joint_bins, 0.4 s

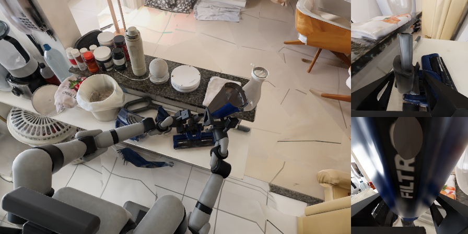R joints 12 18 17 -120 43 17 -33, 559 -222 249, 85 48 23, 53 -78 -33, 73. L joints -31 7 -50 -68 15 5 -16, 568 -138 88, 50 -78 -39, -87 -46 -19, 63. Camera 29 -226 999, 50 17 -85, 33 -94 0

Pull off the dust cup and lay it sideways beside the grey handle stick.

141 159 156 96 135 177 144 91 126 155 120 92 143 138 136 198
